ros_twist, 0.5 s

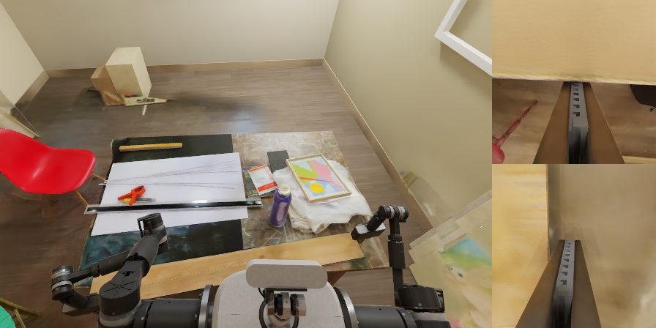R 447 -515 17, -1 0 -100, 22 -97 0, 0. L 94 712 7, -1 0 -100, 22 -98 0, 0. Camera -104 77 1237, 65 1 -76, 3 -100 1

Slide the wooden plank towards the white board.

right_twist: {linear: {x: -0.022, y: 0.122, z: -0.003}, angular: {x: -0.01, y: 0.00, z: -0.04}}
right_gripper: {position: 0.000}
left_twist: {linear: {x: 0.036, y: 0.116, z: -0.002}, angular: {x: -0.01, y: 0.00, z: -0.04}}
left_gripper: {position: 0.000}
